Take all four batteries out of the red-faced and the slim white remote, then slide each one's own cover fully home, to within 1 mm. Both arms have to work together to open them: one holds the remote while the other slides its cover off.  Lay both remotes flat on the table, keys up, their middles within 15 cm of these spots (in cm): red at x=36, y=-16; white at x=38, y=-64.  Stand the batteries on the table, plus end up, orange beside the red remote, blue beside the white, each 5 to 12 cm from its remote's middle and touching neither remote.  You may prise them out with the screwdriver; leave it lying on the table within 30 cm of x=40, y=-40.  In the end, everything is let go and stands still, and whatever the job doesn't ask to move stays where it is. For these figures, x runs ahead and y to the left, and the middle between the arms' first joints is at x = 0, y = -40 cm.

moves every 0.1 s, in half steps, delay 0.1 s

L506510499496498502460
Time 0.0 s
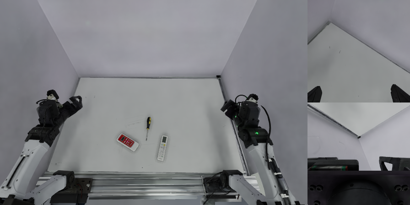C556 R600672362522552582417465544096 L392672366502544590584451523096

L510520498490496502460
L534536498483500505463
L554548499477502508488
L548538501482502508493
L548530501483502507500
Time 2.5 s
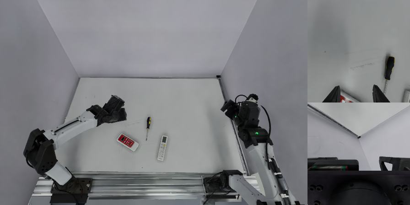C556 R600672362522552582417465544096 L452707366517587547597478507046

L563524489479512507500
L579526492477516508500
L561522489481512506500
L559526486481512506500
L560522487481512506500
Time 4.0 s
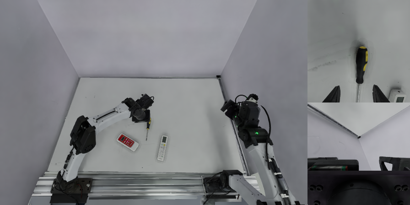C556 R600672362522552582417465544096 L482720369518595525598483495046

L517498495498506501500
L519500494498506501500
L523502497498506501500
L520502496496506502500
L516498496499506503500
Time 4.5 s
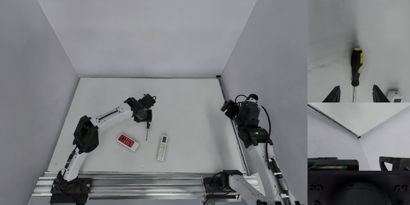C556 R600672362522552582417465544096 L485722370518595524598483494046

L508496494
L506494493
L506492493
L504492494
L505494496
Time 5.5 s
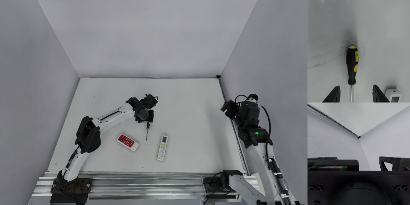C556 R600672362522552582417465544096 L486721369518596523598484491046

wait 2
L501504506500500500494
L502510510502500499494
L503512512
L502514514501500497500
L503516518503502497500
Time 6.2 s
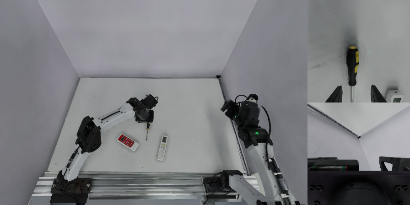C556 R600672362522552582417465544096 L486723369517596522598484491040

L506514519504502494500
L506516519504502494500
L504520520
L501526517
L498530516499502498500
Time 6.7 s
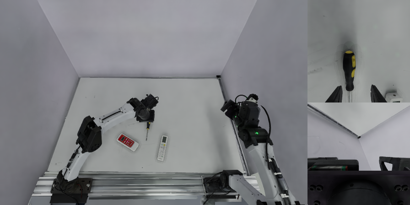C556 R600672362522552582417465544096 L488723371520595524598483488040

L498530516
L500524515
L501524517500502496500
L501524517502502495500
L503522516501502493500
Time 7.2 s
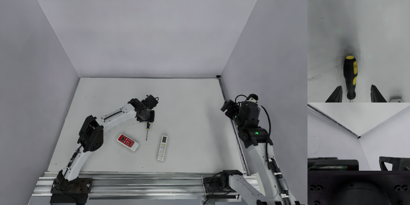C556 R600672362522552582417465544096 L488727372520595524598483487040

L500526515
L500528515
L498528512
L497530508
L495530504496500500500
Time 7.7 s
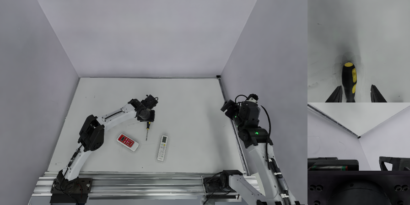C556 R600672362522552582417465544096 L489729374521594525597482486040

L494530502
L494532501
L494530501496500500500
L494530501
L494530502496500500500
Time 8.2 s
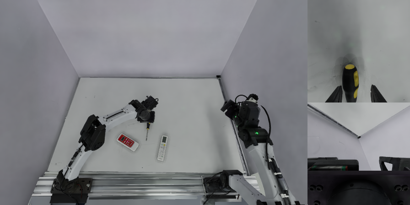C556 R600672362522552582417465544096 L488731374520595524597483485040

L492532501494500501500
L492534501494498502500
L492532501494498501500
L492528501
L494524501496498500500
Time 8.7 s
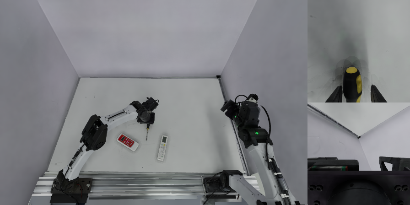C556 R600672362522552582417465544096 L488736373518596522598485485040

L494524501
L492528501494498502500
L492532501494498502500
L492532501494498502500
L492524501
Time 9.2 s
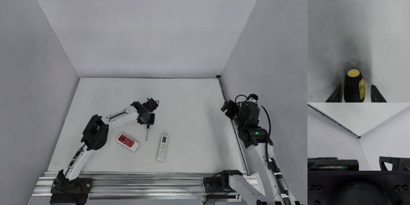C556 R600672362522552582417465544096 L488737373518596521598485485040

L500500500500500500500
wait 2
L497502503
L494496507499498498460
L493492509500498496460
L494492507500498496477
L496492506500498496477
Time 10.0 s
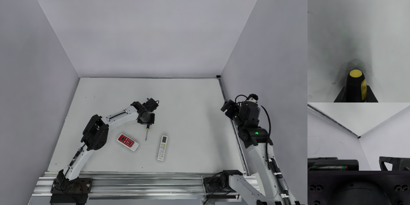C556 R600672362522552582417465544096 L487737373517596521598485485025

L496492506500498496477
L497492503
L497492503
L497492503
L499492503
L499492503
L499492503
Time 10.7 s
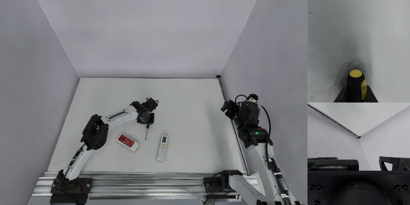C556 R600672362522552582417465544096 L487738374518596521598485486025

L499492503
L499492503
L499492503
L499492503
L499492503
L501492502
L501494502
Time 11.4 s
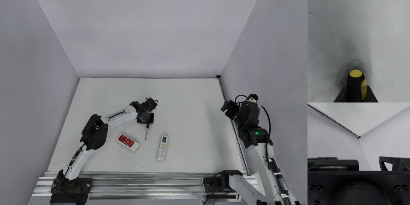C556 R600672362522552582417465544096 L487738374519596521598484486025

L502492499
L504494498
L504494498
L502496499
hold
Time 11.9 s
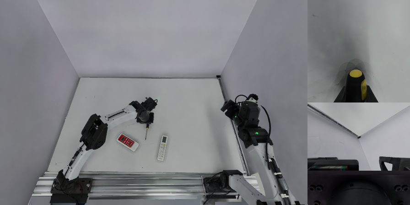C556 R600672362522552582417465544096 L487737374519596521598483486025

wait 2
L496496495499500503490
L492492492495500504490
L487478490494498507490
L487464490494498507490
L491446499499490503490
L492438508502482499490
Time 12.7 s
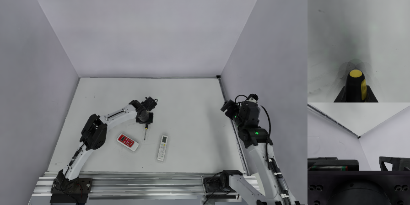C556 R600672362522552582417465544096 L485734373516597519598486487025

L484442513503470497490
L479450518504460494490
L468466518505450496490
L460480519503444497490
L446496516500440500490
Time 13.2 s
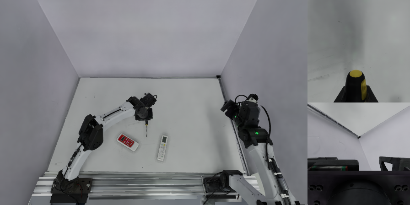C556 R600672362522552582417465544096 L484725375515595526598482506025

L437510511498438501490
L434516509497438503490
L434514509497438503490
L439508511500438500490
L435508506499438503490
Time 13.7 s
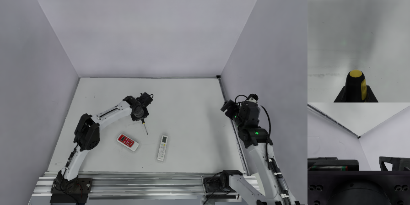C556 R600672362522552582417465544096 L475725376506595529591483538025

L432510503497438503490
L433510505499438503490
L431512501497438503490
L428512500496438506490
L430510499496440506490
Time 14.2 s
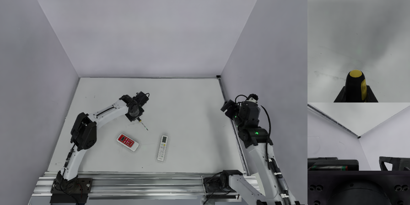C556 R600672362522552582417465544096 L466725377497595530573482566025

L429512498496440506490
L429512498498440505490
L429512496498440505490
L431512497498444505490
L436512497498446505490
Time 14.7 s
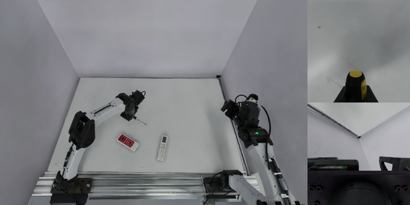C556 R600672362522552582417465544096 L457726378488595527547481586024

L444518500498456505490
L450524500496464506490
L460532498496476506490
L468540496495484509490
L475546491493490509490
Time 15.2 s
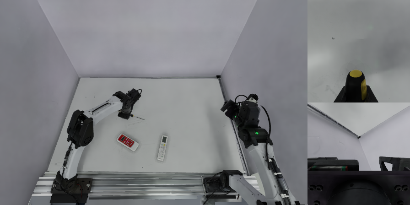C556 R600672362522552582417465544096 L451727379484595525530480593024

L482548494495494509490
L482552494495496509490
L482556493493496509490
L482554493493496509490
L482552494495496509490
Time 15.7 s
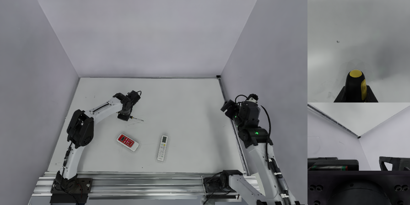C556 R600672362522552582417465544096 L451730378483595525529481594024

L482554493493496509490
L482554493493496509490
L482548494493496509517
L482548494493498509517
L482546493493496509516
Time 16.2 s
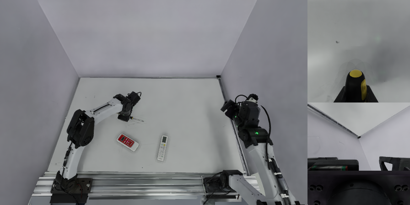C556 R600672362522552582417465544096 L451731379484595526529480594039

L481546491491496510500
L480540489489496511500
L478536485489496511500
L476522480486496513500
L475506472485498515500
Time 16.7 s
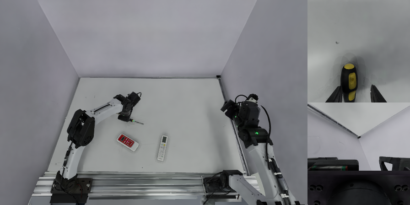C556 R600672362522552582417465544096 L450732378483595525528480594040

L480484474486498513500
L490458482491498510500
L501442493498498505500
L507436497501498502500
L501450493
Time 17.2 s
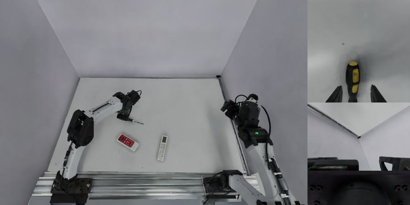C556 R600672362522552582417465544096 L450726378481595523528483595040

L501458491
L500470489
L500480489
L500486489
L500490489
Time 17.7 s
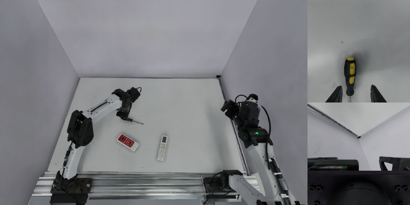C556 R600672362522552582417465544096 L450722377480596522527484595040

L501490493
L503490492
L502490495
L502494495
hold
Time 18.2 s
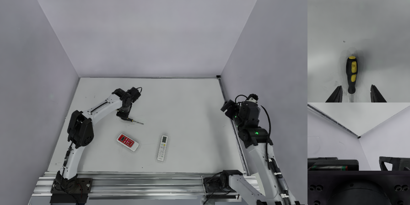C556 R600672362522552582417465544096 L450721376480595522528484595040

hold
hold
hold
hold
L501500502502504499540
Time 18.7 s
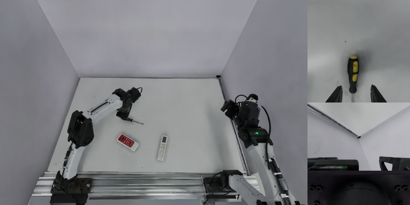C556 R600672362522552582417465544096 L450721376479595521528485595040

L500500500502508499540
L503500497502520499531
L503500492501530502506
L507498491501544502500
L512498493503554501500
